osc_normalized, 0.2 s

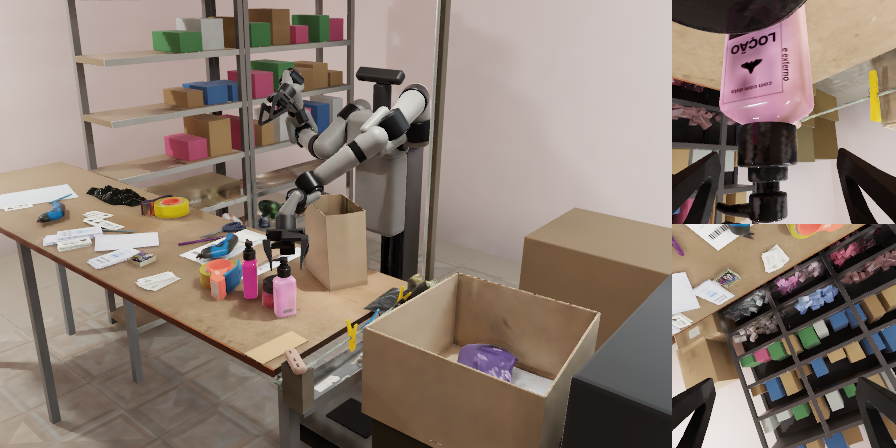R 278 -239 420, 78 2 -63, 27 89 38, 90. L 603 181 138, 50 51 -70, -70 71 1, 73. Camera 1629 1280 800, -70 -63 -34, -67 74 0

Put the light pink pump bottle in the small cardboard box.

[0.000, 0.000, 0.000, 0.000, 0.000, 0.000, -0.99, 0.012, 0.017, -0.036, 0.000, 0.000, 0.000, -0.63]
